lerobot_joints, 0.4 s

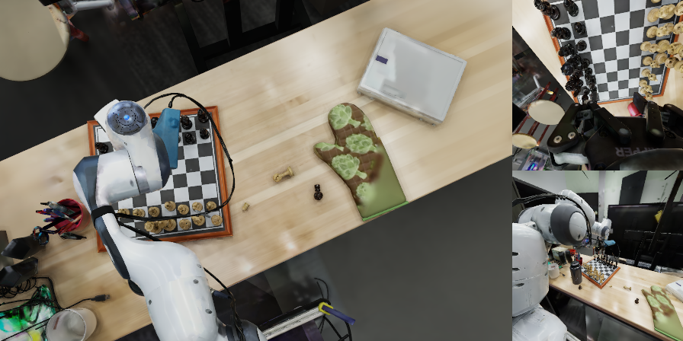R joints 1 16 -5 -94 12 114 -70, 661 9 184, 6 17 -98, -88 47 3, 70. Camera 337 -167 1413, 13 -6 -99, -43 -90 0
{"j1.pos": 1.3, "j2.pos": 16.1, "j3.pos": -4.5, "j4.pos": -94.2, "j5.pos": 12.4, "j6.pos": 113.7, "j7.pos": -70.2, "grip.pos": 80}

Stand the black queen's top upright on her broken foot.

{"j1.pos": 0.9, "j2.pos": 16.7, "j3.pos": -4.2, "j4.pos": -93.4, "j5.pos": 12.5, "j6.pos": 113.1, "j7.pos": -70.2, "grip.pos": 80}
